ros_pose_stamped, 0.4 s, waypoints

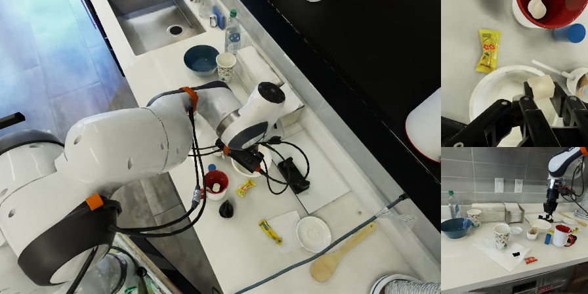R 541 -78 137, -12 9 -99, -4 100 9, 22. Camera 224 -262 927, 34 29 -89, 65 -76 0
pose: {position: {x: 0.5414, y: -0.0781, z: 0.1370}, orientation: {x: 0.021, y: -0.997, z: -0.045, w: 0.061}}
gripper: {position: 0.0222}

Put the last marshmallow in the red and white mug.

pose: {position: {x: 0.4289, y: -0.0639, z: 0.1480}, orientation: {x: 0.333, y: -0.943, z: -0.001, w: 0.001}}
gripper: {position: 0.0224}
